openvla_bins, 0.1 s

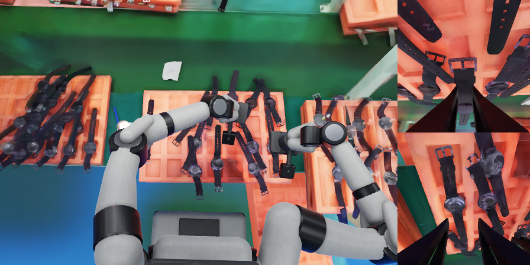R 258 49 1101, -13 21 97, -99 -9 -12, 39. L 112 -70 1180, 4 -2 100, -99 -12 4, 18. Camera 1171, 1 -31 -95

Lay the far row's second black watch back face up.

129 129 129 128 131 126 115 128 128 130 128 128 128 33
